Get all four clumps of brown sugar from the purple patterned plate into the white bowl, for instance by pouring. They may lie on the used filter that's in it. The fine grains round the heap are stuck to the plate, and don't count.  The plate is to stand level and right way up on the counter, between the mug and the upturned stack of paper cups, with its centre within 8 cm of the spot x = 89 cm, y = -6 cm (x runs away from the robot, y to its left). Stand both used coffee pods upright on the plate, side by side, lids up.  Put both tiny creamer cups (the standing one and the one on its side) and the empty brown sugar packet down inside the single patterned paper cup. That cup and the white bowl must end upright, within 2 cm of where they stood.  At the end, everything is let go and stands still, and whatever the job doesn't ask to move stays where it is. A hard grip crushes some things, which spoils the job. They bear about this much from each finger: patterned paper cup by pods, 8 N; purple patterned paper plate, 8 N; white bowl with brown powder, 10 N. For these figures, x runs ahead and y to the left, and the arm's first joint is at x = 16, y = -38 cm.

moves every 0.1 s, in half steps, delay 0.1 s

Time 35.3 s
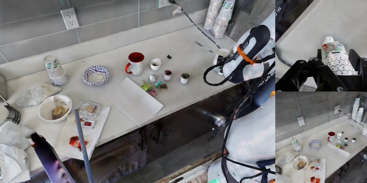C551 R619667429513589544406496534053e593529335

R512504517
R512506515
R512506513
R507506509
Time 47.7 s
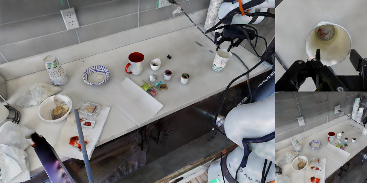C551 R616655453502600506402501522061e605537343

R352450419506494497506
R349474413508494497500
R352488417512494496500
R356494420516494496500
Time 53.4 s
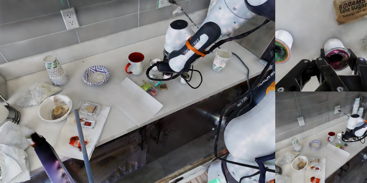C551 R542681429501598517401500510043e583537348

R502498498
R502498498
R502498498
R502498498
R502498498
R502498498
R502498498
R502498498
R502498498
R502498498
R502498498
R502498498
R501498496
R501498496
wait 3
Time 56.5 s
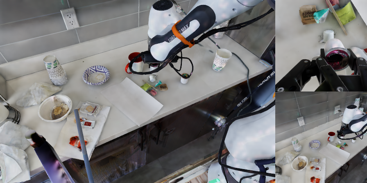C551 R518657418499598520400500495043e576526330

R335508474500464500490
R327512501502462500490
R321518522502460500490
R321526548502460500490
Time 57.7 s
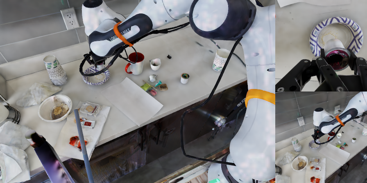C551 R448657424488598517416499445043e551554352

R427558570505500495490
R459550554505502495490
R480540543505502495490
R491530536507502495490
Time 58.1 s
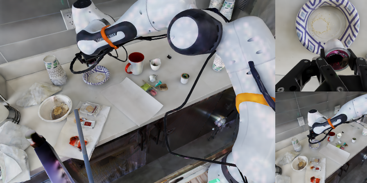C551 R437662430487598516417498444043e542567355

R496526531507502495490
R499524526507502495490
R499526524507502493490
R499522520505502495490
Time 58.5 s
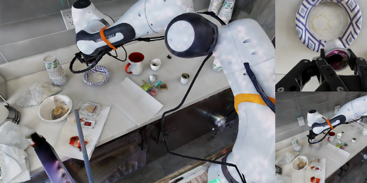C551 R437663432488598516417499444043e541570356

R496514517
R498504512
R499496508
R501494504
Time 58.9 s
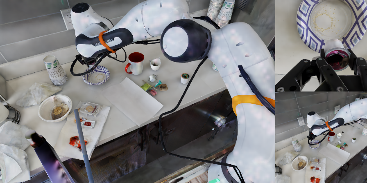C551 R436666434489598518418502443043e539573356

R502494500
R501498496
R501500496
R503500496
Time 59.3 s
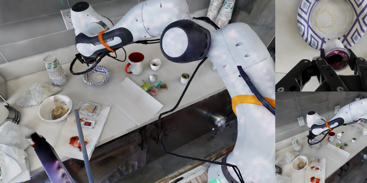C551 R436665435489598519417502444043e538573356

R503500496
R503500496
R503500496
R503500496
R503500496
R504500497
R504498497
R502496500
R502496500
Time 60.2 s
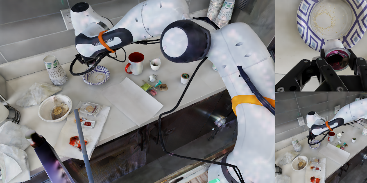C551 R436666434489598519417502444043e538573356

R502496500
R504508497
R505520495498500500490
R505536495496502499490
R504548497
R498556500496504501490
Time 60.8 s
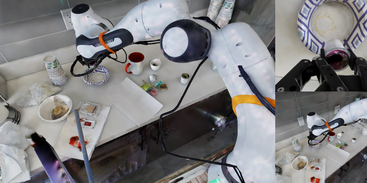C551 R437668433491598518417502445043e539573356

R492562503494504503490
R487556506497502504490
R481548509497502504490
R477538511499502506490
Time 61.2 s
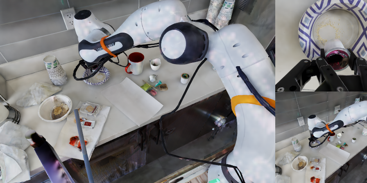C551 R440675432493599516416503446043e538576357

R475532511499502506490
R473530512499502506490
R473528512499502506490
R473524512499502506490
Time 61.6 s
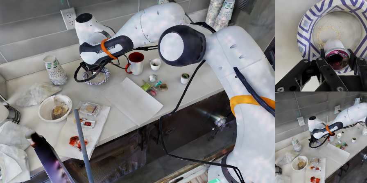C551 R440678432493599515416502446043e538578357

R475518511499502506490
R475514509501502506490
R477512509
R477512509
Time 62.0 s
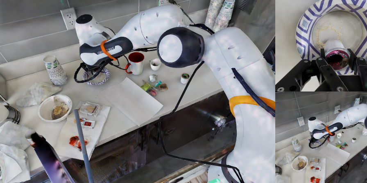C551 R439679433493599515416502446043e537580357

R477512509
R479510509
R483504508
R489500508499500504528
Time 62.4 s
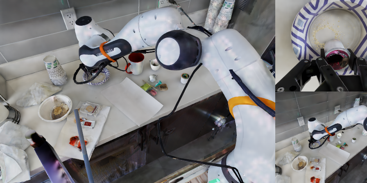C551 R437681433492599515415501447043e536581357

R495498507498500502528
R501498504498498500528
R502498502500498500521
R504498497500496498513
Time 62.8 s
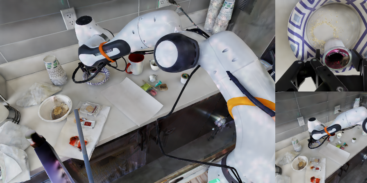C551 R436681434490598515415500448063e536583357

R503498496
R503498496
R503498496
R505498495
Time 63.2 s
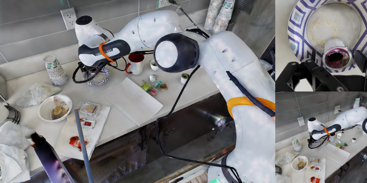C551 R436681434490598515415500447071e535583357

R506498497
R506498497
R506498497
R504498497
R504498497
R504498497
R502496498
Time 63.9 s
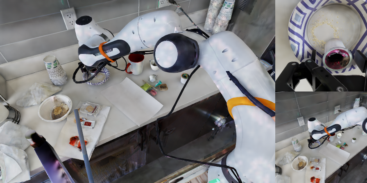C551 R436681434491598515416500446071e535583357

R502496498
R502496498
hold
hold
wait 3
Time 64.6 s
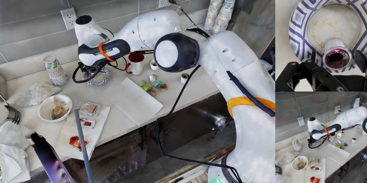C551 R436680434491598515416500446071e536583357

hold
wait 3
R502492502
R502482502
R502454502502500502500
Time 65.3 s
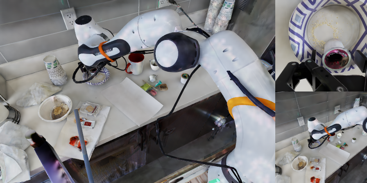C551 R436680434491598515416500446071e536582357

R502430502504498501500
R502392500502498502476
R503362496500500500476
R525348491498502500478
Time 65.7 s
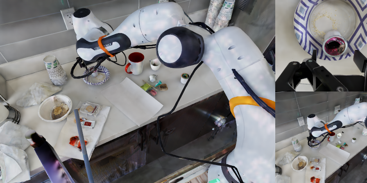C551 R436670435490598517416501446064e537576356

R545348486496506499488
R590384480494510497500
R628418475492516497500
R658460471491522495500
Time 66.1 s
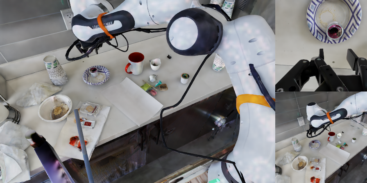C551 R442648435491598516414501449046e543562353

R673484465491528495500
R670496461494530497500
R666500458496530499500
R662498458498530498500
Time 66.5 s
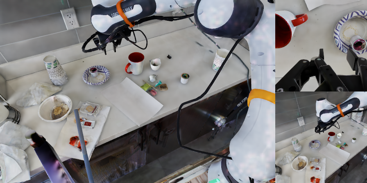C551 R467645433497599511408502461046e556547349

R660494460500530500500
R658492463502528500500
R655490465502526500500
R649502468504520501500
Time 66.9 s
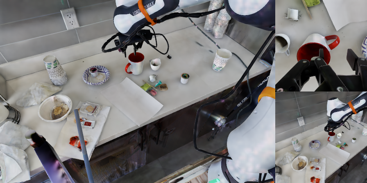C551 R493646428501600508403503476047e567535341

R643516471504516501500
R618554476506506503500
R592588482506500503500
R545606488505496505500
